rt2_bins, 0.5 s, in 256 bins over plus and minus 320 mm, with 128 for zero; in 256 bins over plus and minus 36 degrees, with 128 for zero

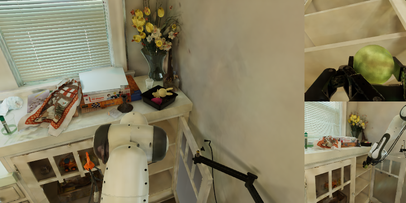R 614 -373 -236, 42 -20 -88, 45 89 1, 62. Camera -123 -2 718, 67 -46 -58, -57 -82 0

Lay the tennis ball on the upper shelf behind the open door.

0 144 127 111 123 116 135 191
